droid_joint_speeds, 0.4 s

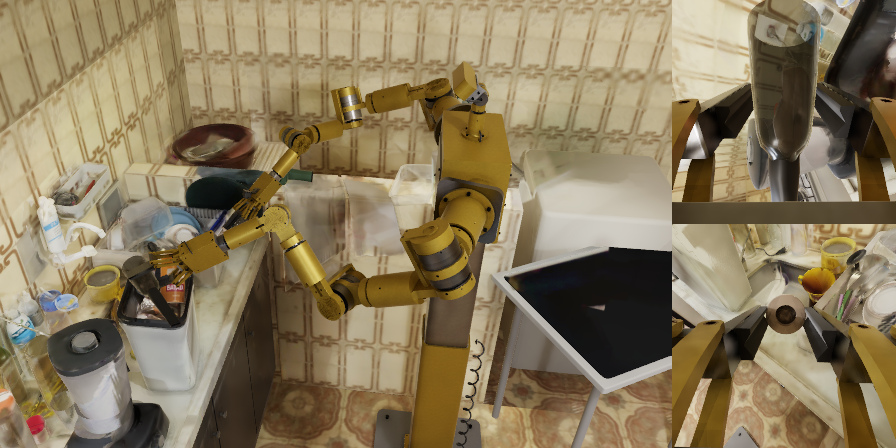R joints -23 66 26 -62 61 42 15, 690 -42 220, 57 57 -60, 61 -78 -16, 38. L joints 29 94 -79 -78 37 84 43, 757 459 403, 87 30 -38, -26 -38 -89, 57. Camera 116 1552 1377, 11 -82 -56, -99 -14 0

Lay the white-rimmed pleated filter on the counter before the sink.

[-0.06, 0.70, -0.48, 0.73, -0.69, -0.63, 0.49, 1.00, 0.00, 0.00, 0.00, 0.00, 0.00, 0.00, 0.00, 0.83]
